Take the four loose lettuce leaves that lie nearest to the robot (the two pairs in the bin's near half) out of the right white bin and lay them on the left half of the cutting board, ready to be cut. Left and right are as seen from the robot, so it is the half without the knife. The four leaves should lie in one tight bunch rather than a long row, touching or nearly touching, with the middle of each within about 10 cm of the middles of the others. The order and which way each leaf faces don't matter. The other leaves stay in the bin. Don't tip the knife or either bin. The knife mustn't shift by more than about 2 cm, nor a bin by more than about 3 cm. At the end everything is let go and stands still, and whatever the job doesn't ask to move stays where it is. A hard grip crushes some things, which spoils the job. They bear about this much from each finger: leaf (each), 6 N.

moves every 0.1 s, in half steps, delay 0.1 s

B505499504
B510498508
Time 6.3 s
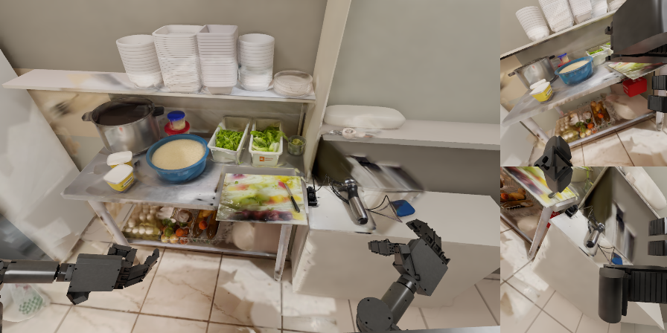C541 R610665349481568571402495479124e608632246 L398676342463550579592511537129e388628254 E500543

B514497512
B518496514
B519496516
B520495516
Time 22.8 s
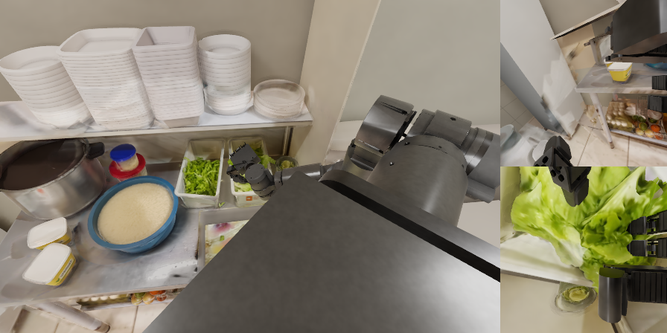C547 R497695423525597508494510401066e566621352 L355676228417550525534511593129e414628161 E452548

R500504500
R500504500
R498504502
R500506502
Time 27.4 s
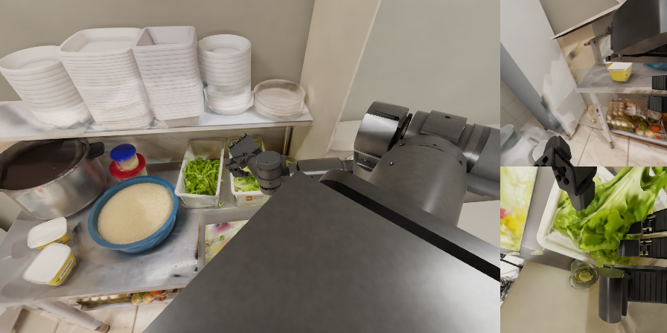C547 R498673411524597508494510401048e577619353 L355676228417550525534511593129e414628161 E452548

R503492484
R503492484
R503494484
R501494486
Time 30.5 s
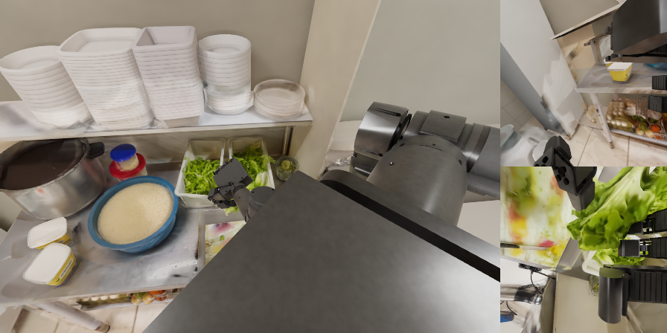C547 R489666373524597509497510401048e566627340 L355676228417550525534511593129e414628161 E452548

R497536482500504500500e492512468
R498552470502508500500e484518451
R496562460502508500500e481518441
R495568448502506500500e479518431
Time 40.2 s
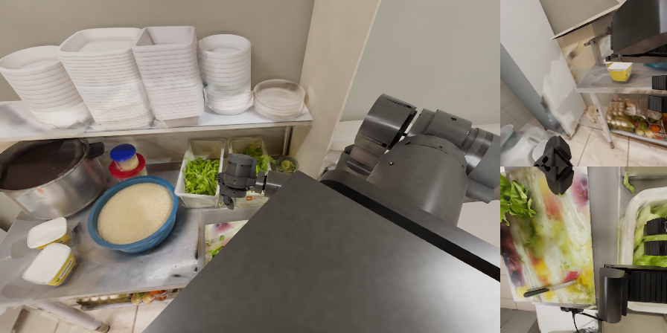C547 R491690387501591459448465422117e552626337 L355676228417550525534511593129e414628161 E452548

R497498522
R497498522
R499500524
R499500524
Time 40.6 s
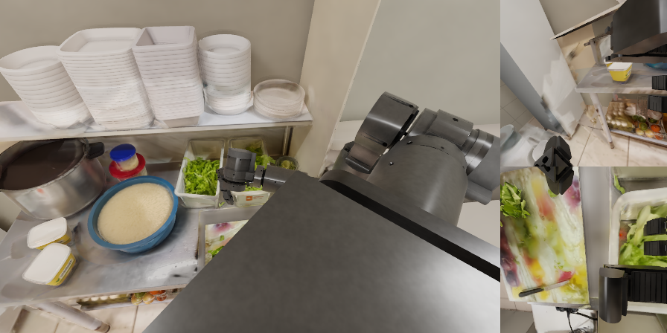C547 R491690392501591459448465422117e551625339 L355676228417550525534511593129e414628161 E452548

R499500512
hold
R498494498
R500486496
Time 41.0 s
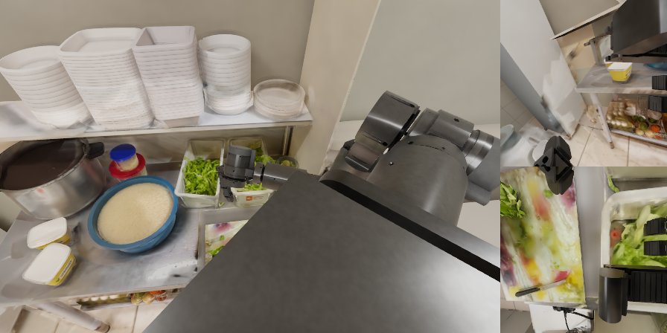C547 R491690394501591459448466422117e551625341 L355676228417550525534511593129e414628161 E452548

R500478498
R498474500
R500474500
R500474500
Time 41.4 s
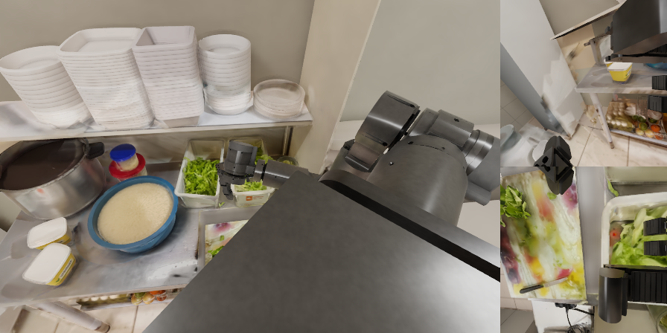C547 R491684394501591459448465422117e551625341 L355676228417550525534511593129e414628161 E452548

R500472500
R500472500
R500486500
hold
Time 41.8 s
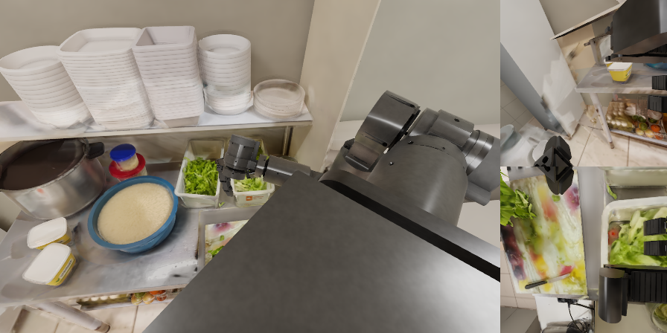C547 R491679394501591459448465422117e552624342 L355676228417550525534511593129e414628161 E452548

hold
hold
R503502512504500500500e506500504
R510506541514494503500e523498513
R518510571528484503500e547496522
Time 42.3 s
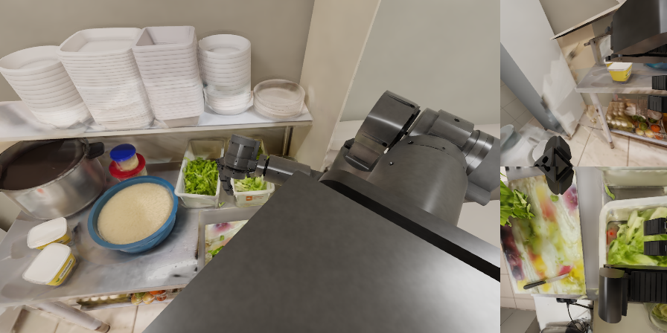C547 R491680397500593463449468420117e555624344 L355676228417550525534511593129e414628161 E452548

R522514585536474502500e563492529
R522516581534468500500e568486534
R519518565530462498500e568482534
R518522545522460497500e564480531
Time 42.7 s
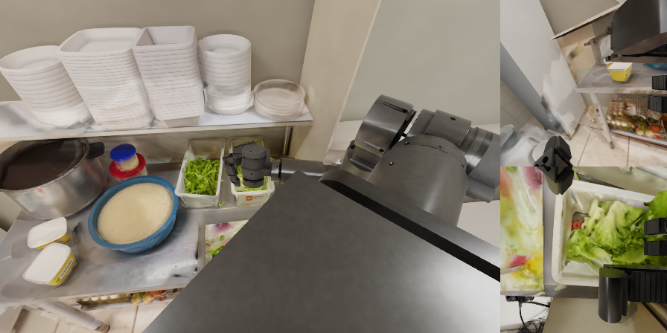C547 R495683414504599488470490405117e567622350 L355676228417550525534511593129e414628161 E452548

R515522523512466495500e551480525
R512516509506478494500e531486516
R504506502502492498500e512494505
hold
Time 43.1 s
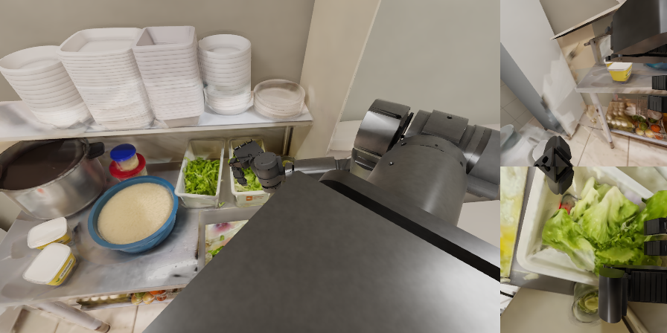C547 R497687417508600495487496401117e575619354 L355676228417550525534511593129e414628161 E452548

hold
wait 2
R504500506500500500495
R507502512500500500495
R504504508500500500493
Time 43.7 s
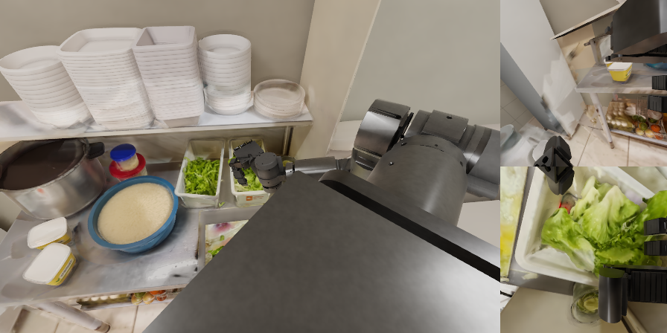C547 R498687418508600495487496401112e575619354 L355676228417550525534511593129e414628161 E452548

R500504502500500500493
R500506500500500500493
R500508500500500500495
R500514500500500500493
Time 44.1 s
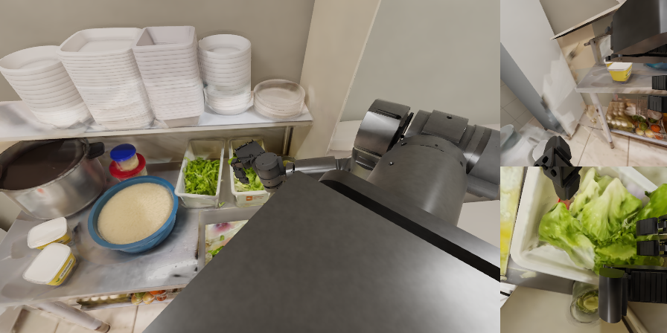C547 R498689418508600495487496401095e575619354 L355676228417550525534511593129e414628161 E452548

R500518500500500500493
R500522500500500500493
R498520500502500500493
R500518500502500500493
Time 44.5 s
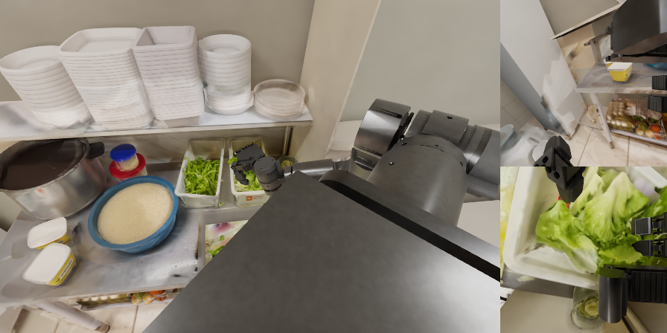C547 R499693419508600495486497401075e573620353 L355676228417550525534511593129e414628161 E452548

R500518500500498500493
R500514500500498500495
R500510502
R500512500
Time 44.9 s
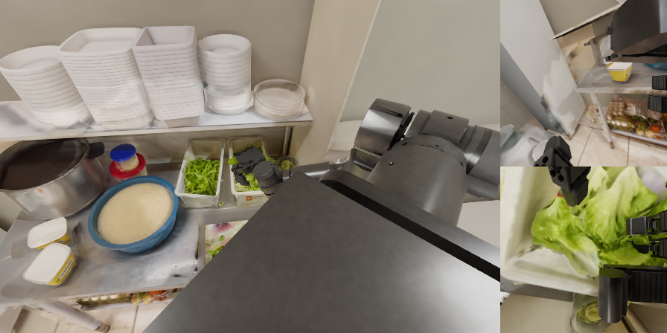C547 R498696419508600496487497401068e572620352 L355676228417550525534511593129e414628161 E452548

R500512500
R498510500
R498510500
R500510500
